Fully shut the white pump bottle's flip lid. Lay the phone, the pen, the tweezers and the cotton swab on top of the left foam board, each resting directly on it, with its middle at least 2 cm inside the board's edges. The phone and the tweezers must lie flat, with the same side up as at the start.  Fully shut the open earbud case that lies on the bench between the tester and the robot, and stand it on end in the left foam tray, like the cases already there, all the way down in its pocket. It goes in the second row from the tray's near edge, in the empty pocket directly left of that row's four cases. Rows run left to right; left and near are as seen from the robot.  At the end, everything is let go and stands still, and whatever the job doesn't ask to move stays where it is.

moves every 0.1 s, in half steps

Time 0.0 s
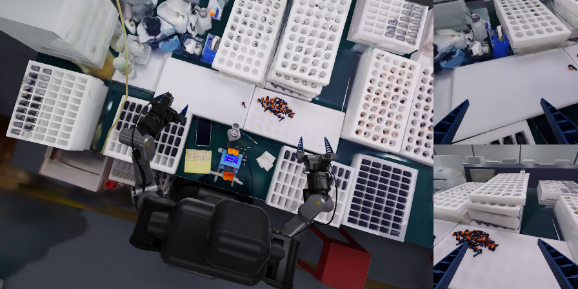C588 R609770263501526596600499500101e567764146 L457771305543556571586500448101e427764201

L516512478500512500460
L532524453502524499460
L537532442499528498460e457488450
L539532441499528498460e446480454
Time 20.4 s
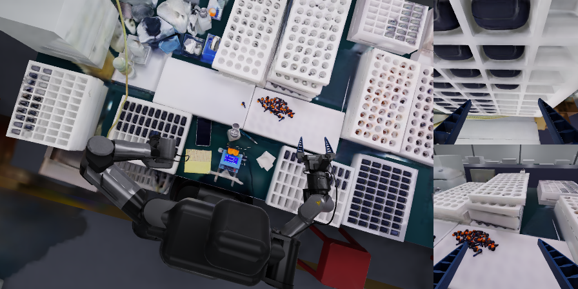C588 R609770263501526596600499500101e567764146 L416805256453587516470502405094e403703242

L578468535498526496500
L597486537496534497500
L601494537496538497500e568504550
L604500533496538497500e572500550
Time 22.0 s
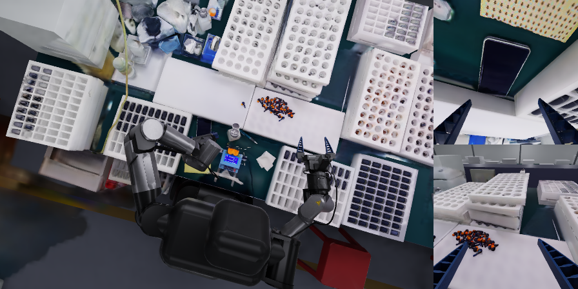C588 R609770263501526596600499500101e567764146 L484809268491593535402498479094e440706260

L512532510497536499500
L506534508495534498500
L505534509495534498500e457530487
L500518509497520499500e465530489
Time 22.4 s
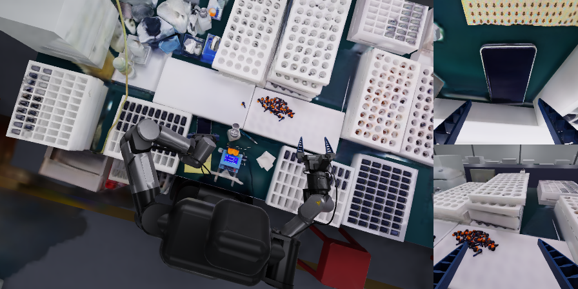C588 R609770263501526596600499500101e567764146 L486815270501594534400499504094e436709259

L497508499
hold
hold
hold
L497518506500500500494
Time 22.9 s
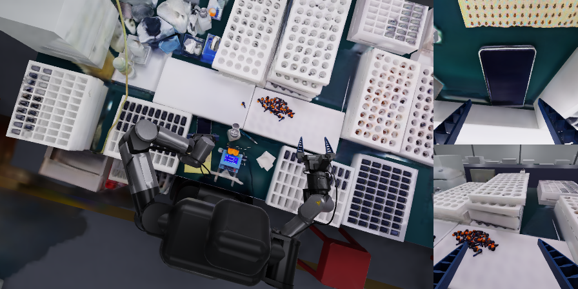C588 R609770263501526596600499500101e567764146 L486816270501594533400500505093e434711258

L496534509500502500494
L492538506501502502495e486542487
L492526502e481540485
L496522500
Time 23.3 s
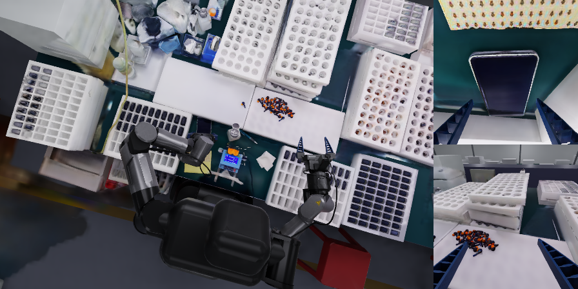C588 R609770263501526596600499500101e567764146 L485821271501594533400499506089e433717256

L498518505
L502516504
L501514502e491522491
L498514501e488522490
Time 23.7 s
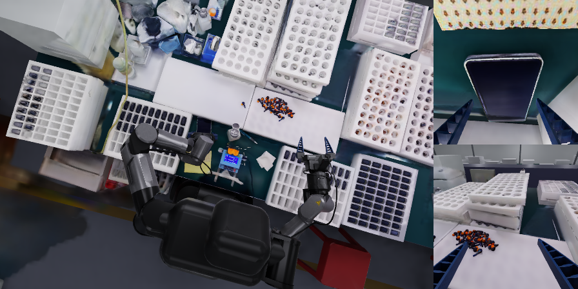C588 R609770263501526596600499500101e567764146 L485825272501594534400499506088e432720255

L498512501
L499510503
L502510504
L501508502
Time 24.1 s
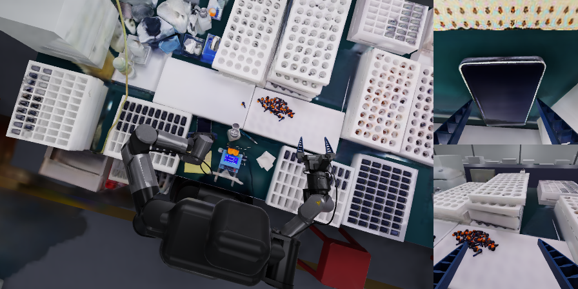C588 R609770263501526596600499500101e567764146 L485827273501594534400499505088e432722254

hold
hold
hold
hold
L500500500500500500460
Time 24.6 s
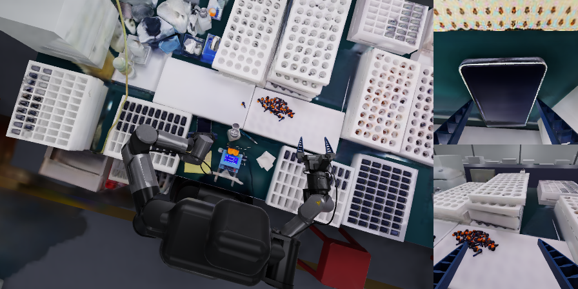C588 R609770263501526596600499500101e567764146 L485827273501594534400499505083e432722254

L500500500500500500460
L500500500500500500460
L500500500500500500460
L500500500500500500460
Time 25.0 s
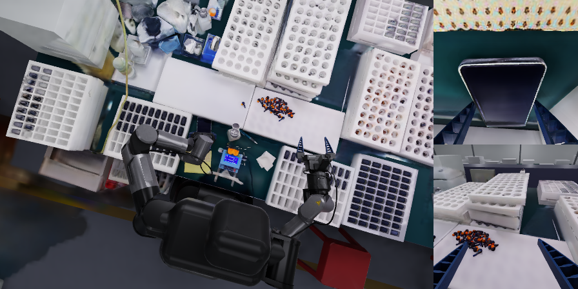C588 R609770263501526596600499500101e567764146 L485827273501594534400499505078e432722254

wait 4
L501500488
L502498474
L500482462
L499466460500504500490
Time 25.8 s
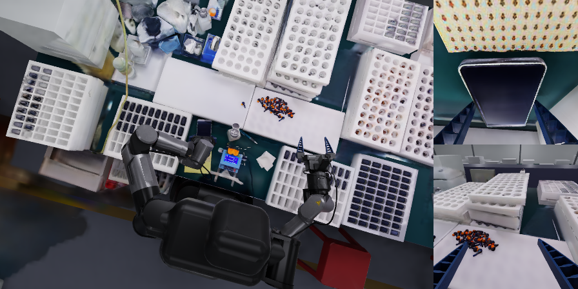C588 R609770263501526596600499500101e567764146 L485825267501594533400499506078e431721254

L494430492500508500490
L489402522500510500490
L492412557504508498490e461432503
L498442564504510498490e470452498
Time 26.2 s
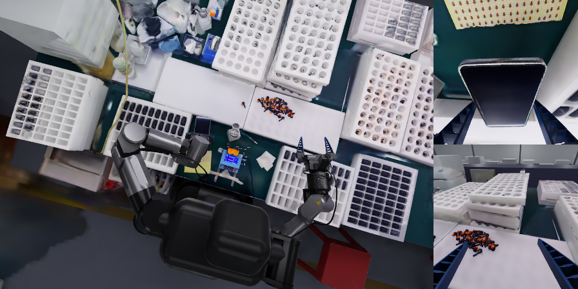C588 R609770263501526596600499500101e567764146 L483811271503595532401499513078e425711255

L498458569502510499490
L500470547502506499490
L497480554504504498490
L495486562501506497490
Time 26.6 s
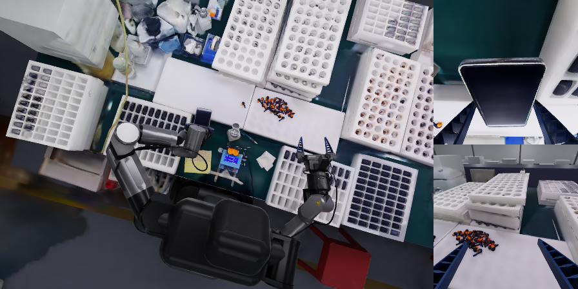C588 R609770263501526596600499500101e567764146 L482807281506595532402499520078e423706255

L487482582502504499490
L494486553
L493490554504502498490
L491496564
